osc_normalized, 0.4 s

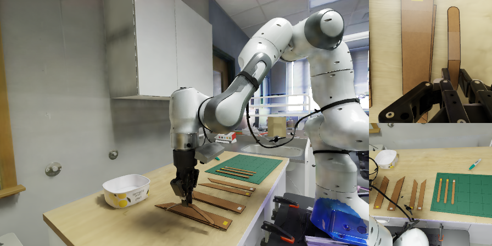R 376 364 79, -1 1 -100, -9 100 1, 16. Camera 49 797 362, 60 -80 -7, -80 -60 -4

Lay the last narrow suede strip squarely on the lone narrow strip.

[0.026, -0.380, 0.012, -0.006, 0.002, -0.049, 1.00]
